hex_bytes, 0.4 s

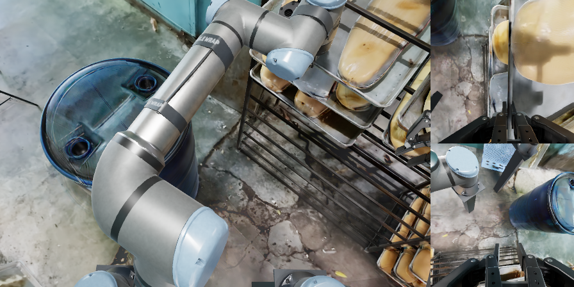R 391 556 228, -39 92 1, -71 -31 63, 31. L 266 651 541, 23 94 26, 62 -34 71, 8. Camera 1005, 1 91 42, 100 -1 0

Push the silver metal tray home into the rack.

800800800800800800A3480480C7837F97FF7FEB4D
